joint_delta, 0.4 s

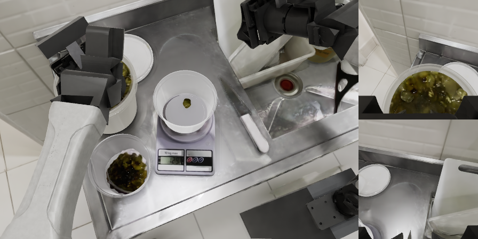R joints 14 92 84 -28 -1 -1, 440 -222 220, 78 21 -59, 25 -97 0, 46. L joints -30 111 107 -47 -40 -36, 455 172 207, 74 32 -59, 38 -93 -3, 39. Camera 84 99 764, 35 -14 -92, -38 -93 0

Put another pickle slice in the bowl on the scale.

R500500500500500500499 L525520529459486447499
